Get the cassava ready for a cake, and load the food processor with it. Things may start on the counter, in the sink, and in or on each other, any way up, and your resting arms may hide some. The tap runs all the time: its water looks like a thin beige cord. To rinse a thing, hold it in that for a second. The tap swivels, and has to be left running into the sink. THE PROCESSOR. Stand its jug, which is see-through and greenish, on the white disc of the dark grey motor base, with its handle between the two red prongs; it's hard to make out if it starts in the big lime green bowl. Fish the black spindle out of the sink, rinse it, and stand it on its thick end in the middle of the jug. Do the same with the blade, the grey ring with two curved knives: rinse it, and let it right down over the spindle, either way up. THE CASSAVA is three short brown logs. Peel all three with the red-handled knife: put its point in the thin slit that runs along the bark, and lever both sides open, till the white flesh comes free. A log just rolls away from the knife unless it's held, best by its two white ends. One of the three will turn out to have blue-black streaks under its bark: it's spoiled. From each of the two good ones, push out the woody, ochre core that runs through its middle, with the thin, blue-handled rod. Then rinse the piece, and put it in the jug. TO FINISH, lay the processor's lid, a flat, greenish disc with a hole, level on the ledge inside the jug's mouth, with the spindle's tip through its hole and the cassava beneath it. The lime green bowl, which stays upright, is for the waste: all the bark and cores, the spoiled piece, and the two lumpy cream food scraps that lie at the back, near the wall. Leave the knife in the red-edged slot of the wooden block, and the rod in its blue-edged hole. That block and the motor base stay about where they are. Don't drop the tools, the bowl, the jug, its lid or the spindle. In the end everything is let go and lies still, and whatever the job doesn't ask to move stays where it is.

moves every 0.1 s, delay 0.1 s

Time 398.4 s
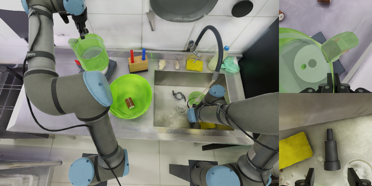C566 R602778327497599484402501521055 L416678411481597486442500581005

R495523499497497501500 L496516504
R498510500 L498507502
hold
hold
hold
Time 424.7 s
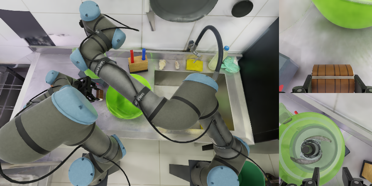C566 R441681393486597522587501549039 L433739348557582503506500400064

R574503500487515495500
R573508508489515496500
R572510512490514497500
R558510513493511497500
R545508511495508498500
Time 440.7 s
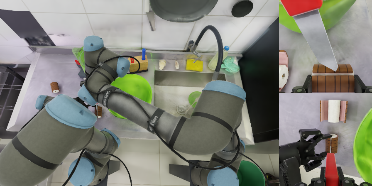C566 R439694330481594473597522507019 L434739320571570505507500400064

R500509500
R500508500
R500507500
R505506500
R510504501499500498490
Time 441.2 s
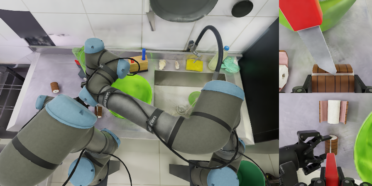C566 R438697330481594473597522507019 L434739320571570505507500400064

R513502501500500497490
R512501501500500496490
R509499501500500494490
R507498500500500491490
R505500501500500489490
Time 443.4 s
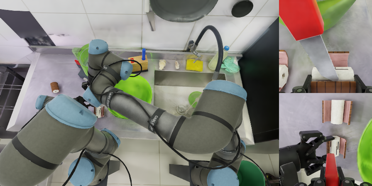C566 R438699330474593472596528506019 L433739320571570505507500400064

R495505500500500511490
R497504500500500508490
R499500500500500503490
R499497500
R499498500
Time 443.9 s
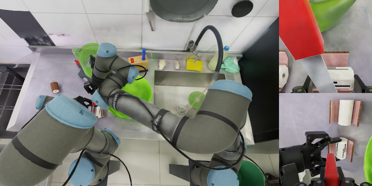C566 R436701330465589471592539506019 L434739320571570505507500400064

R499498500
hold
hold
R501489500500500498490 L500500500500500501517
R502479500500500496490 L500500500500500501517
R503474517500500494490 L493493500500500500517
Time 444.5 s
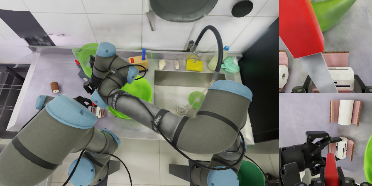C566 R437699330466590472593537506019 L434739320571570505507500400066

R503478533500501493490 L485486500500500500514
R504483554500502493490 L471474501
R505487560500503493490 L463468502500500502500
R505488565500503493490 L451471512499498507500
R505488564500503493490 L445479521497497513500
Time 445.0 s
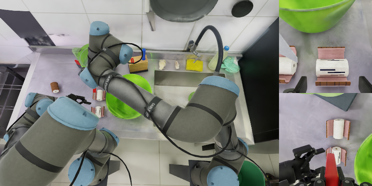C566 R437689348474593473596528504019 L423730320570571505507500400081

R504490553500502494490 L440487531496496518500
R503493542500501496490 L438490534495496519500
R502498521 L437491536496496519500
R502501509 L437491535496496519500
R502503500 L437491535496496519500
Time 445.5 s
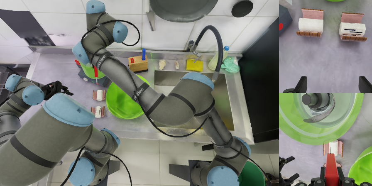C566 R438685367480594474598522502019 L396724333548587503514496401081

L437491535495495520500
L441493535495495521500
L446494534495495522500
L459500531495495525500
L469504529494494528500
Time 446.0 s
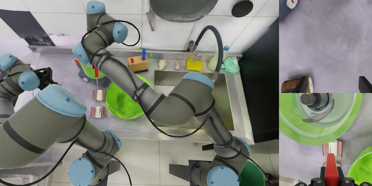C566 R438685367480594474598521502019 L369721348518598498523494403081

L483510526493493532500
L489513525492492534500
L493514524492492535500
L494514524492493534500
L495511520494494528500
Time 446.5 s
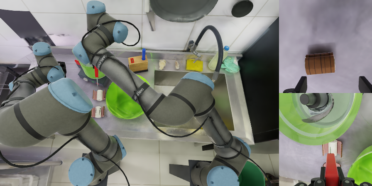C566 R438685367480594474598521502019 L361725359469594484536496407081

L496508516496496522500
L497504508498497512500
L499502504499499505500
hold
hold
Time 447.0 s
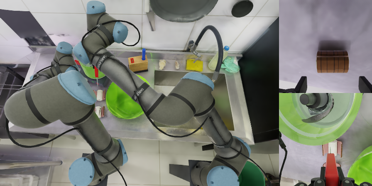C566 R438685367480594474598521502019 L360728364448582477542500409081

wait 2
L498511499501500499500
L496522497501500497500
L492532494501500497500
L489533493
L492522495
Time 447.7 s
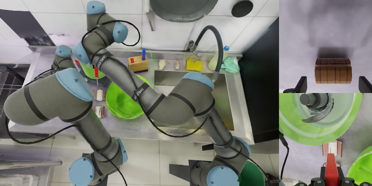C566 R438685367480594474598521502019 L358735363450584478541501409081

L496510497
L500500499500500499460
L500500499500500499460
L500500499500500499460
L500499500500500500460
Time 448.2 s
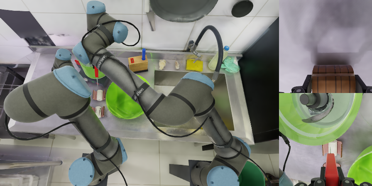C566 R438685367480594474598521502019 L357740362451584478541500409065

L500499500500500500460
L500499500500500500460
L509484495503503487460
L518469489505506474490
R496501495 L532471482507509465490
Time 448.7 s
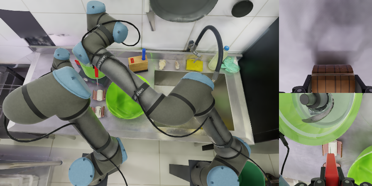C566 R438685367480594474598521502019 L358737361458588480540498408065

R491501489 L539486479507509465490
R484501479 L544497478507509465490
R479499474499500500490 L544497477507509464490
R477499470 L548500475507509464490
R476499470 L550503473507509464490
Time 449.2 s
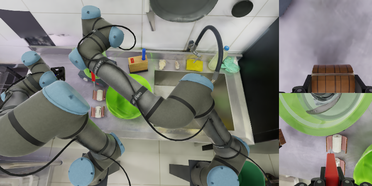C566 R433686360480594473598521501019 L377731352510599495523493403065

R476500470499500500490 L555508470507509465490
R476499470498500501490 L557511468507509465490
R477502473 L561514466507508465490
R479506476 L561515466507508465490
R483513485 L545516474504506477490
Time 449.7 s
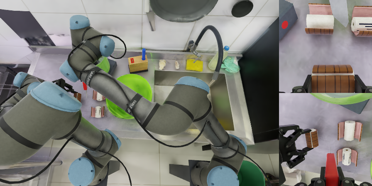C566 R424687348480594471598521501019 L400734340556583501508496400065

R487520492 L528515484502503489490
R493515498 L511510494
R496508498 L506505498
R499501499
hold
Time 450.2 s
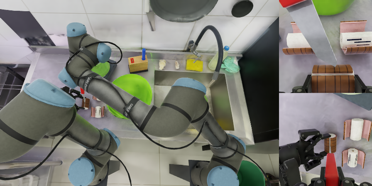C566 R419693345480594471598521501019 L412739333572570502502500400065

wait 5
R499505500
R498510501500499499490
R498512501
R499510501
R500507501
R500508500500500501490
R505506500
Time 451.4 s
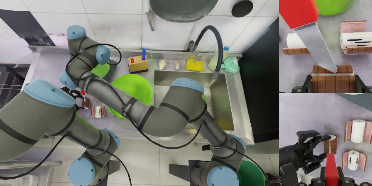C566 R418697345481594471598521502019 L413739333572569501502500400065

R510504500500500499490
R513501500500500497490
R513500501500500496490
R510498500500500494490
R509497501500500491490
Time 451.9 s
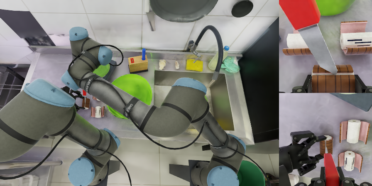C566 R421699345482594470598519502019 L413739333572569501502500400065

R506499501500501489490
R505503501500500488490
R504503501500500492490
R502501501500500496490
R502501500
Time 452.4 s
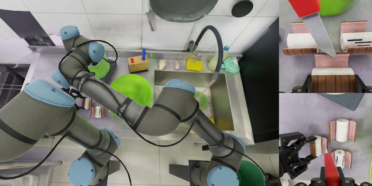C566 R423699345497596471600504502019 L413739334572569502502500400065

hold
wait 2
R493497501500500502490
R484494501500500504490
R483495501500500509490
R488499499500500512490
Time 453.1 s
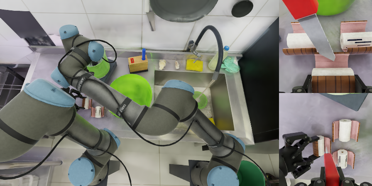C566 R420698345494595471600507501019 L413739334572570501502500400065

R494502499500500512490
R495498500501500511490
R496500500501500509490
R496500500500500509490
R496501500500500509490
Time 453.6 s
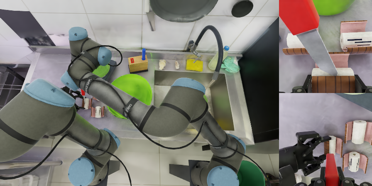C566 R418699345478593471597523501019 L412739333572570501502500400065

R495502500500500510490
R495504499501500511490
R494505500500500511490
R496503500500499508490
R498500500500499504490
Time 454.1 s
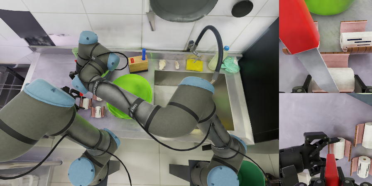C566 R416701345465589470593537501019 L412739333572570501502500400065

R499497500
R498497500
R498497500
R498497500
R499498500
R499498500
R499498499
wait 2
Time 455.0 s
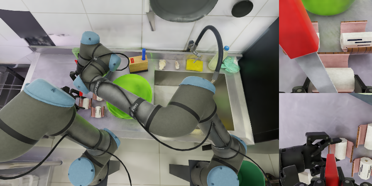C566 R416701345463588470592539502019 L413739334572569501502500400065

hold
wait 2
R501490500500500497490
R502479500500500495490
R517471509502503494490
R532475517503505494490
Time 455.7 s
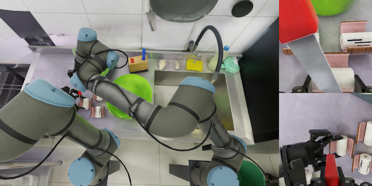C566 R416695345465589470593537502019 L413739333572569501502500400065

R549474526505507495490
R555472530506508495490
R560474532506509496490 L499490500
R559474532506509496490 L499480500
R559476533507505495490 L499472500
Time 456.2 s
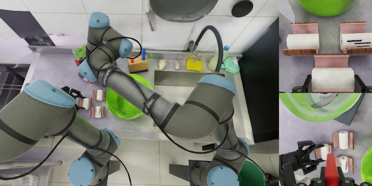C566 R437682357468593482595531494019 L413737333572569501502500400065

R559478535507501493490 L499472500
R559483539508493491490 L499472500
R558486541509488490490 L499472500
R555491543509484489490 L499482500
R553497544508484489490 L498492501
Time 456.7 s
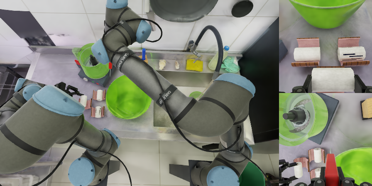C566 R462672374479598493598521504019 L413725333572569501502500400065

R546501543506488490490
R541505541504491492490
R534508538502496494490
R531510538501498495490
R524510531500501496490
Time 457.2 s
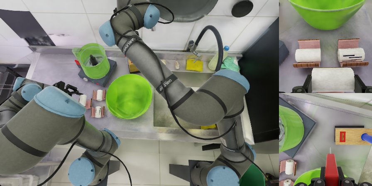C566 R480672393491600498598509520019 L413724333572569501502500400065

R519509524500500496490
R511507512
R506505506
R503504501
R502504501
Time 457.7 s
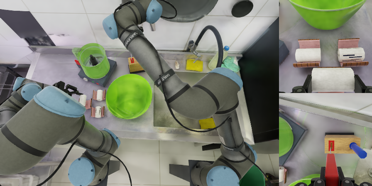C566 R485674400495600499598506520019 L412724333572569501502500400065

R503504501
R502502501
R502502501
R501502500
hold
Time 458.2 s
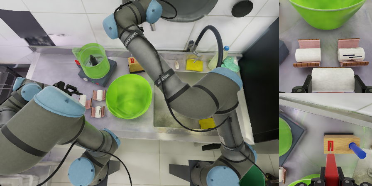C566 R485674400495600499598505520019 L412724333572569501502500400065

hold
hold
hold
R500504501501501500490
R500508502502501500490
R500510502
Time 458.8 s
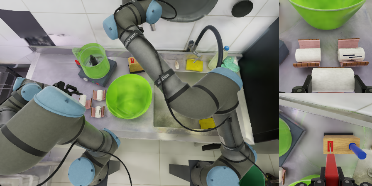C566 R485675401495600499598505520019 L412724333572569501502500400065

R499509501502501501490
R499509500
R499509499
R499514499
R499521499
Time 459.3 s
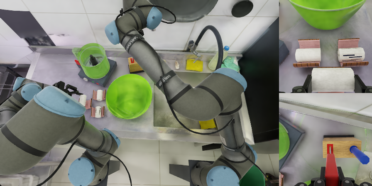C566 R486681401495600501598505519019 L412724333572569501502500400065

R499527499
R499529499
R499530499
R500530499
R499524499
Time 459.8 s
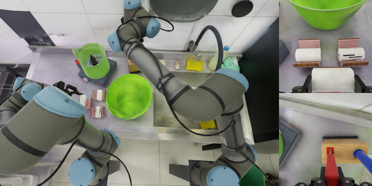C566 R486692401495600501598505519019 L412724333572569501502500400065

R499518499
R499508500
R499504499
hold
hold
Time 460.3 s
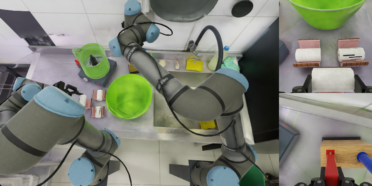C566 R486699401495600502598505519019 L412724333572569501502500400065

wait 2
R500500500500500500521
R500500500500500500521
R500500500500500500521
R500500500500500500515
R500487500
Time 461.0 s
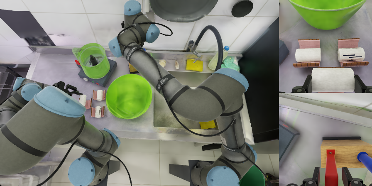C566 R485699401495600502598505519039 L412724333572569501502500400065

R500474500
R503467498500486499500
R507470495500473499500
R511479492501459498500
R513485491501455499500
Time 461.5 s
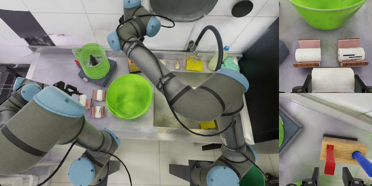C566 R487690400496600500592504539039 L412724333572569501502500400065

R516492493501451498500
R518495496500450498500
R529500508501451498500
R537504518500451498500
R535506521501460499500
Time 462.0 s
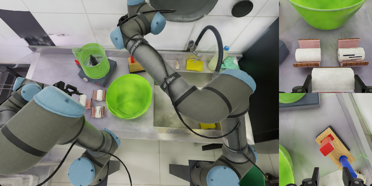C566 R493687398498600499546502589039 L412724333572569501502500400065

R527506517500468499500
R514504509500484500500
R507501504500494499500
hold
hold
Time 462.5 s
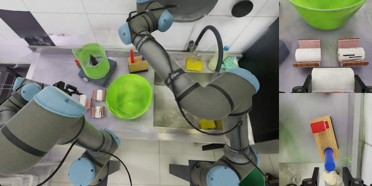C566 R504689405500600499505501600039 L412724333572569501502500400065

hold
hold
R499512500
R499524500
R499535500
R500537500
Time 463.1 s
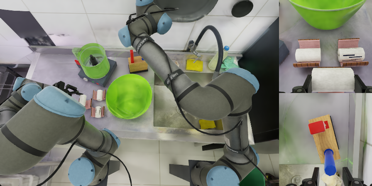C566 R504694405500600499506501600039 L412724333572569501502500400065

R500524500
R500511500
R500501500500500500460
R500500500500500500460
R500500500500500500460
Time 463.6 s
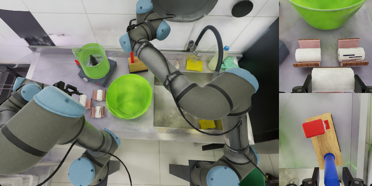C566 R504701405500600499506501600032 L412724333572569501502500400065

R500500500500500500476
R500500500500500500478
R500500500500500500478
R500489500500500500478 L506489500496497500490
R500478500 L511477500493494501490
R499458500 L520456500487489503490
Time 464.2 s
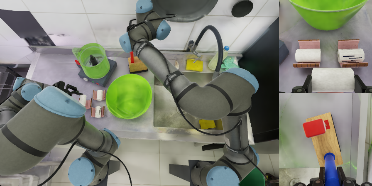C566 R504700405500600499506501600022 L413722333572569501504497400065

R499446500 L524444501484486505490
R499437500 L533443501481483505490
R500439500 L538451500481483505490
R508453483501502505490 L549466499481483505490
R515464465502504509490 L555475500481484505490
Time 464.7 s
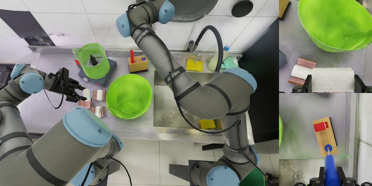C566 R504676404500600499506501600022 L427701334568573498528472408065

R525477444502507514490 L564488499481484504490
R527478438503508516490 L568493499481484504490
R530486432503509518490 L571497498481483505490
R529487432504508518490 L570496499481483505490
R528491431504508518490 L567501498481484504490
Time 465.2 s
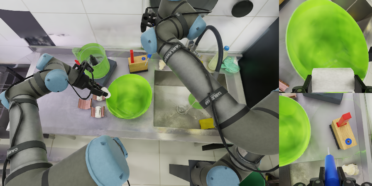C566 R515667380478597504517500599022 L456695335564576492552450431065

R526496431505507518490 L564505499482485504490
R524503431505507519490 L554521499484486504490
R523507431506506519490 L545532499485487504490
R522511431506505519490 L532550498487489503490
R522511430507505519490 L526558499488491502490
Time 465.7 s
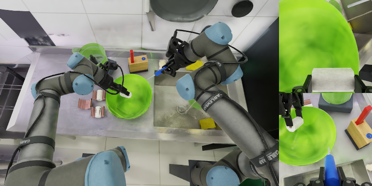C566 R528667349451586514527500596022 L481703335562577487568439459065

R521513431506505519490 L517554499491493501490
R521513431506506518490 L513542499493494501490
R511517445505504515490 L506521499497497501490
R503520458505504513490 L504510499
R485527483503502508490
